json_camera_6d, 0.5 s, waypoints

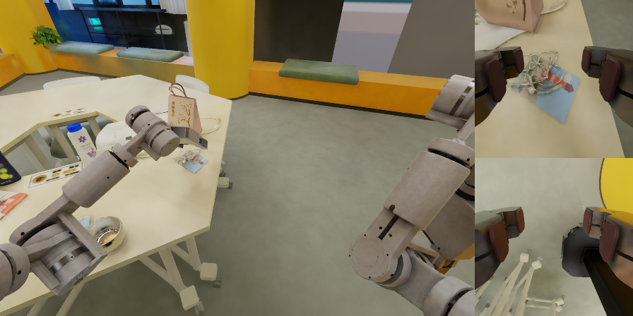R 447 282 618, 2 77 64, 2 64 -77, 101. L -198 -57 1012, 11 10 99, 99 9 -12, 100. Base. Camera 677, -1 -78 -63
{"right": {"position": [0.447, 0.282, 0.618], "rotation": [1.000, -0.022, 0.002, 0.016, 0.637, -0.771], "gripper": 0.101}, "left": {"position": [-0.198, -0.057, 1.012], "rotation": [0.099, -0.991, 0.091, 0.989, 0.088, -0.120], "gripper": 0.100}, "base": [0.000, 0.000, 0.000]}

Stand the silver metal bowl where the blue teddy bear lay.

{"right": {"position": [0.447, 0.282, 0.618], "rotation": [1.000, -0.020, 0.001, 0.014, 0.637, -0.771], "gripper": 0.101}, "left": {"position": [-0.197, -0.061, 1.009], "rotation": [0.099, -0.991, 0.091, 0.989, 0.087, -0.120], "gripper": 0.101}, "base": [0.000, 0.000, 0.000]}
